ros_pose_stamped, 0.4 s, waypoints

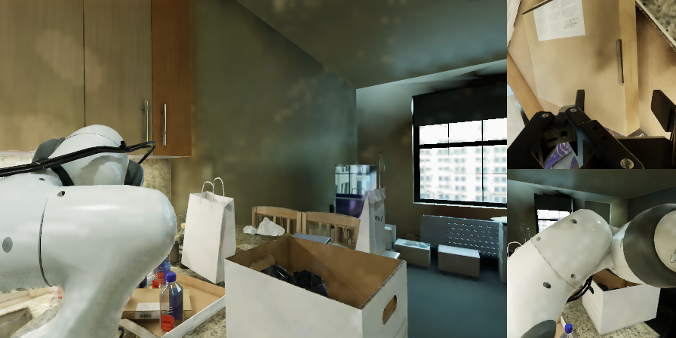R 355 572 79, 45 -47 -76, -54 53 -65, 66. Camera -101 -350 510, 81 59 0, 59 -81 -1
pose: {position: {x: 0.3554, y: 0.5723, z: 0.0795}, orientation: {x: -0.359, y: 0.866, z: -0.324, w: 0.127}}
gripper: {position: 0.0660}

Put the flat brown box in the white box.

pose: {position: {x: 0.3823, y: 0.5490, z: 0.0394}, orientation: {x: -0.358, y: 0.868, z: -0.317, w: 0.129}}
gripper: {position: 0.0665}
